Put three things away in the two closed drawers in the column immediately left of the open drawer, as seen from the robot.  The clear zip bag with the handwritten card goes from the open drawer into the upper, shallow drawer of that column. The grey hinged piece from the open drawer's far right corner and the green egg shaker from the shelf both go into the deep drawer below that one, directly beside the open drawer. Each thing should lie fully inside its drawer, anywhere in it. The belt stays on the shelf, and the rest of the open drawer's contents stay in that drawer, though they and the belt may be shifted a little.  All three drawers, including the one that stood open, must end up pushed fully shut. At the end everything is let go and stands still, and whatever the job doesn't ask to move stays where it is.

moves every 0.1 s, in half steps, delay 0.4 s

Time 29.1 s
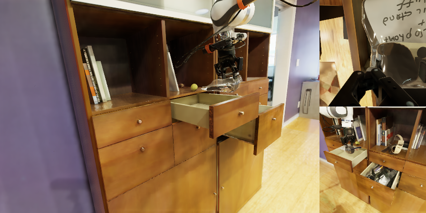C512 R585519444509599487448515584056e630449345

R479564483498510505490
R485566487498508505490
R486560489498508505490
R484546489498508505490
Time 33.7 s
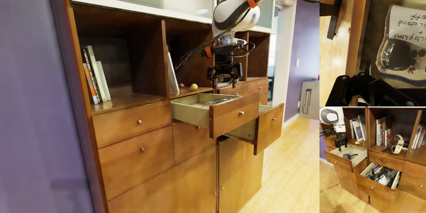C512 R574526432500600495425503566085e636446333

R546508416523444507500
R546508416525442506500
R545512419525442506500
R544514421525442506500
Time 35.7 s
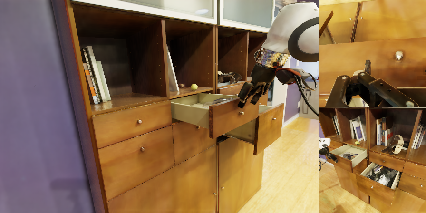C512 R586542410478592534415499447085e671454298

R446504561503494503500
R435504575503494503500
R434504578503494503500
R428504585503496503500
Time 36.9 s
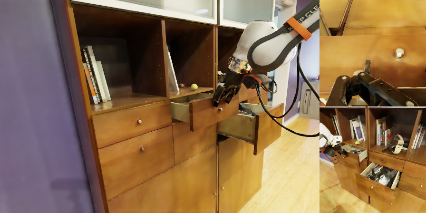C512 R569544434475589537418500443085e651446323

R439504573509498505500
R440502571509498505500
R447502563508498503500
R452502554505496502500
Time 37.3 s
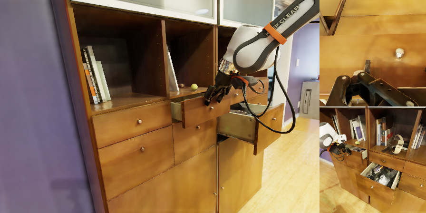C512 R562544443473588539418500443085e642446331

R459500547505496502500
R465498540
R469498534
R475498527
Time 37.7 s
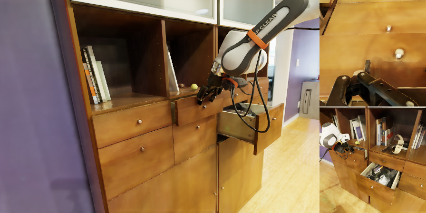C512 R555545452471587541418499443085e634447337

R478498523
R479498521
R479496521
R479496521
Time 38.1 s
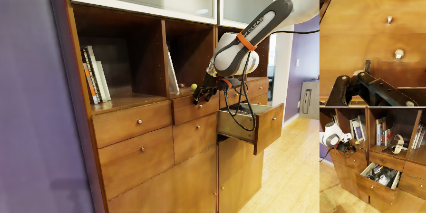C512 R552545457471586541418499443085e630448340

R481496517
R485496511
R488496508
R489496505
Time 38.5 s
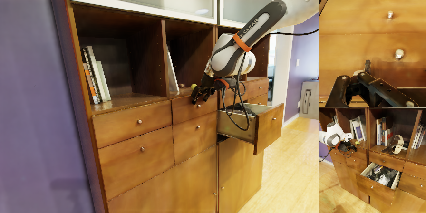C512 R550545459470586541418499443085e628449342

R489496505
R489496505
R489496505
R489496505
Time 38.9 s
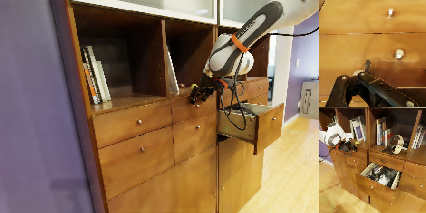C512 R549545460470586542418500443085e627449343

R489496505
R489496505
R489496505
R489496505
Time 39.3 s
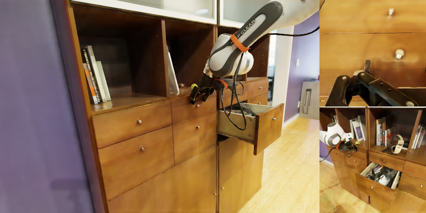C512 R549545461470586542419500442085e626449343

R489496505
R505502482500500500460
R520508462500500500460
R529524448499500498464
R539538436499500498474
R538562439497500499484
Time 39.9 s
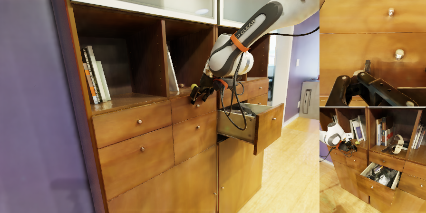C512 R549545460470586542419500442083e626449343

R535580445498500501494
R528572455
R519580465498500501500
R513588475
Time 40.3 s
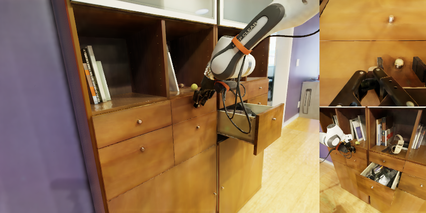C512 R551549458471587541419501442048e627449342

R508592479497498499500
R503588488
R502578495
R503562503
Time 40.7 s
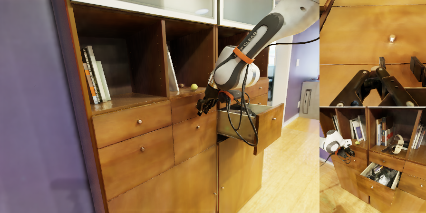C512 R554560454472587540418500443045e624450344

R503546507499498498500
R499530512
R497518512
R494510511
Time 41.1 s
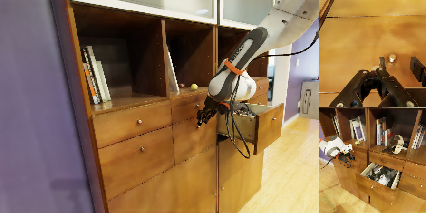C512 R553573453472588539418499443045e618453348

R496508511
R497508508
R497510508
R499510507
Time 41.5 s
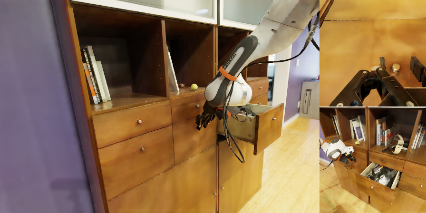C512 R552578455473588538418500442045e614456352

R502506504
R504502500
R505498498
R506496495
